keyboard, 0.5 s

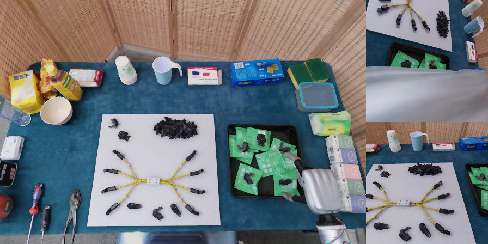R 293 638 89, -58 71 40, -1 -50 87, 100, tips -29 63 140, -36 153 138, -48 81 99, -53 75 77, -67 75 62. L -522 806 -131, -2 93 37, -100 -1 -4, 27, tips -1 89 121, 16 115 145, 21 86 90, 34 80 75, 51 84 68. Camera 840, 0 93 37, 100 0 0

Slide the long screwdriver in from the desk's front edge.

L> d1 f21 w1 x8 thumb 0 1 -2 index 0 -3 -1
